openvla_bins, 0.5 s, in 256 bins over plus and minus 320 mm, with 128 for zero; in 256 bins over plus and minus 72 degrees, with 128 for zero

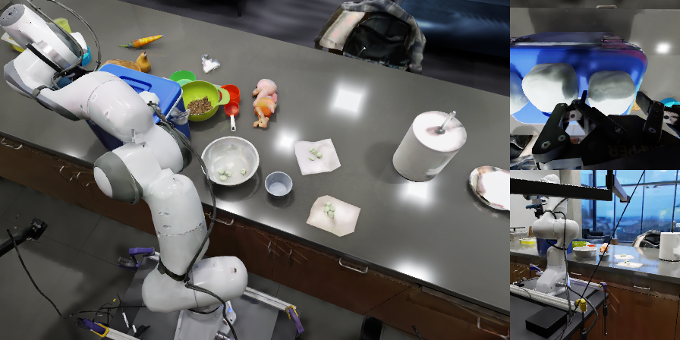R -539 -273 1134, 10 28 96, -93 -31 19, 86. Camera 1141, 0 -52 -86

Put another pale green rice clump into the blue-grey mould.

128 122 102 128 128 128 250
